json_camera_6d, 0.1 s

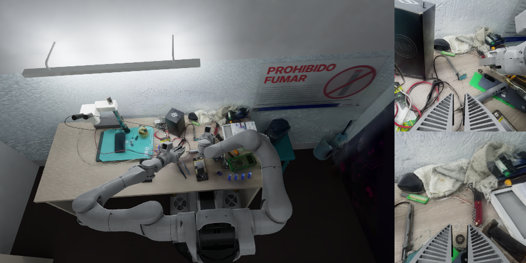R 80 23 1547, 13 -20 97, 98 14 -11, 25. L -94 104 1437, 46 -26 85, 88 22 -41, 18. Camera 1367, -2 -53 -85
{"right": {"position": [0.080, 0.023, 1.547], "rotation": [0.113, -0.970, -0.214, 0.985, 0.138, -0.106], "gripper": 0.025}, "left": {"position": [-0.094, 0.104, 1.437], "rotation": [0.082, -0.939, -0.334, 0.882, 0.224, -0.414], "gripper": 0.018}}

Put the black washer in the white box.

{"right": {"position": [0.081, 0.025, 1.550], "rotation": [0.114, -0.970, -0.214, 0.984, 0.139, -0.107], "gripper": 0.026}, "left": {"position": [-0.094, 0.109, 1.438], "rotation": [0.087, -0.940, -0.330, 0.881, 0.227, -0.414], "gripper": 0.018}}
